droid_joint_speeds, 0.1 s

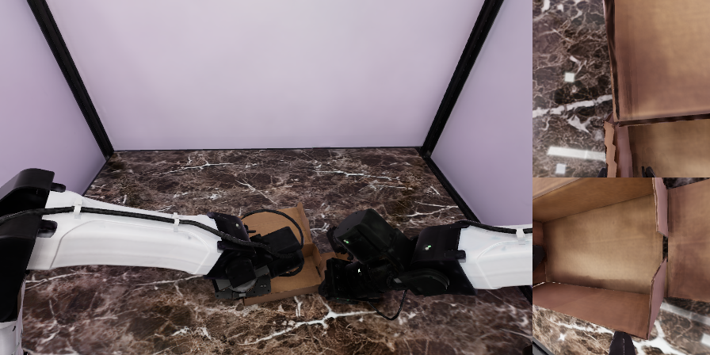R joints 60 84 41 -14 -4 54, 184 -107 53, 25 49 -84, 10 -87 -48, 0. L joints -68 118 82 -47 -25 -72, 217 56 29, 42 6 -91, 11 -99 -2, 21. Camera -87 1 580, 76 0 -65, 0 -100 -1

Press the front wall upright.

[0.00, -0.04, 0.08, -0.17, 0.07, 0.03, 1.00, 0.00, 0.03, 0.07, -0.08, 0.00, -0.10, 0.77]
